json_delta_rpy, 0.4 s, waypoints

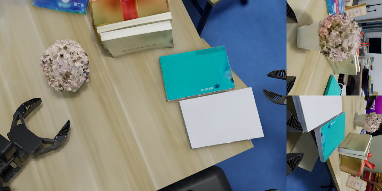R 277 -344 29, 66 68 -31, 75 -64 17, 40. L 429 213 56, 51 -82 -28, -85 -53 0, 93. Camera 216 58 901, 18 -7 -98, -38 -93 0

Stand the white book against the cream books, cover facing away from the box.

{"right": {"position": {"x": -49.5, "y": 7.9, "z": -7.6}, "rotation": {"roll": -20.1, "pitch": -28.8, "yaw": 14.4}, "grip": 0.51}, "left": {"position": {"x": 39.7, "y": -4.6, "z": -6.6}, "rotation": {"roll": -1.0, "pitch": 0.0, "yaw": 3.1}, "grip": 0.99}}
